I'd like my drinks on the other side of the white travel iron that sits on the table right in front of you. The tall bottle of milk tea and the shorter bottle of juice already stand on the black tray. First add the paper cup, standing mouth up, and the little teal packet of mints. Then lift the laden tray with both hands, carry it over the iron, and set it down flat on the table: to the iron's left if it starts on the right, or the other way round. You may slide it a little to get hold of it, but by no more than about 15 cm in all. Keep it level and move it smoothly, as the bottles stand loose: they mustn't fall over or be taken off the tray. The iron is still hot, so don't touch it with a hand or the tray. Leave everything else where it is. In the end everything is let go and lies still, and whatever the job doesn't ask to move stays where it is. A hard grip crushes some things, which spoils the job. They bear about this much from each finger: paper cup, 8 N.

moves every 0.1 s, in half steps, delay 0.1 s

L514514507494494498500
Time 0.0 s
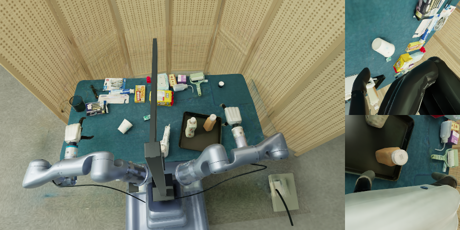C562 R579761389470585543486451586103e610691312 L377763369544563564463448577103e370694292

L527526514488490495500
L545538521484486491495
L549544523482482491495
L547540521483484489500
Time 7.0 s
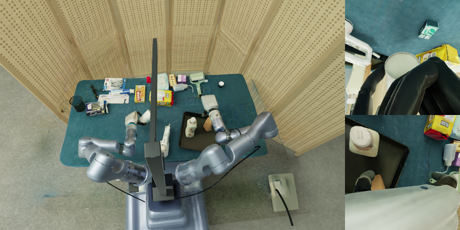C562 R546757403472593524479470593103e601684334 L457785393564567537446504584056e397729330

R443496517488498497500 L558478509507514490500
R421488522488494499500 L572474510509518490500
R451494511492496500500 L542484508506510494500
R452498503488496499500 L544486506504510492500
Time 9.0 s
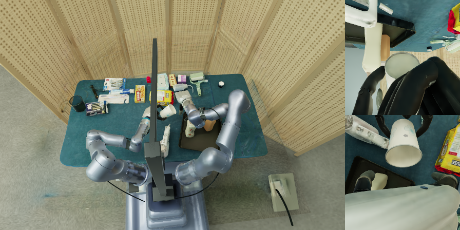C562 R511757403478597493472500596103e573672355 L490773398583549524472500596056e405728338

hold
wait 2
R486508497
R474518493
R471522488
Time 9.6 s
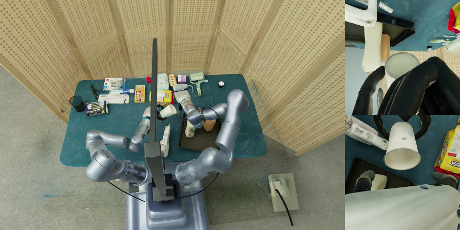C562 R508759403478597493472500596103e571673356 L490773398584549524472500596056e405728338

R476520493
R480516495
R484512495
R488508497
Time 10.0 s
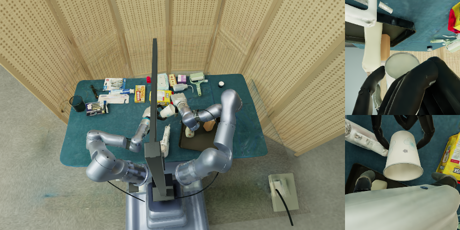C562 R504762402478597493472501596103e566677359 L490773398584549524472500596056e405728338

R490508499502500498482
R490510497502500498482
R488510495500500500495
R488508497
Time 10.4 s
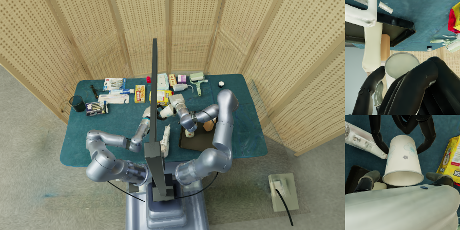C562 R502763401479597494472500596086e563679360 L490773398584549524472500596056e405728338

R494504500500500500478
R498502500500500500478
R502502500500500500495
hold
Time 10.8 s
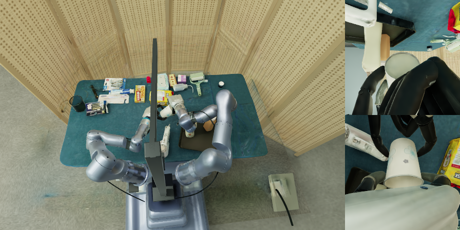C562 R501764401478597493472500596063e562680361 L490773398584549525472500596056e405728338

hold
hold
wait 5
L500500500500500500534
L500500500500500500534
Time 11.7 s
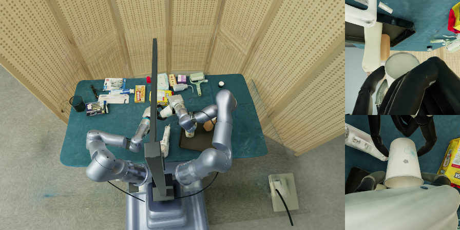C562 R501764401478597494472500596063e562680361 L490773398584549525472500596061e405728338

L500500500500500500516
hold
hold
hold
